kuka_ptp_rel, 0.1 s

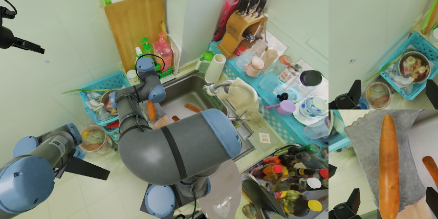R joints -50 -101 -116 -54 90 13, 461 -87 92, 0 0 -100, 45 -89 0, 88. L joints -44 -53 -110 -84 71 40, 369 373 430, 48 3 -88, 3 -100 -2, 87. Camera 26 -315 945, 43 14 -89, 31 -95 0

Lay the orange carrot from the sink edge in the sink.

R: PTP_REL {A1 -0.02, A2 0.07, A3 -0.08, A4 0.06, A5 -0.03, A6 -0.08}
R: GRIP(86.0)
